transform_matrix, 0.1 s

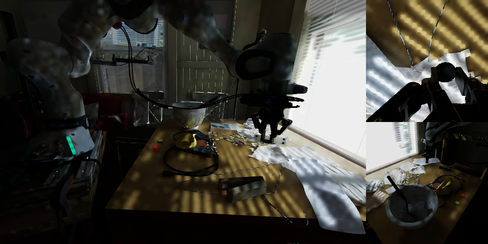R 686 -324 110, 12 2 -99, -21 98 0, 29. Camera 182 -676 324, 38 88 -28, 92 -40 2
matrix: -0.971 -0.208 0.120 0.686 -0.207 0.978 0.022 -0.324 -0.122 -0.003 -0.993 0.110; gripper: 0.029

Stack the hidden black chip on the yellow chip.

matrix: -0.976 -0.197 0.097 0.604 -0.196 0.980 0.022 -0.245 -0.099 0.003 -0.995 0.123; gripper: 0.000
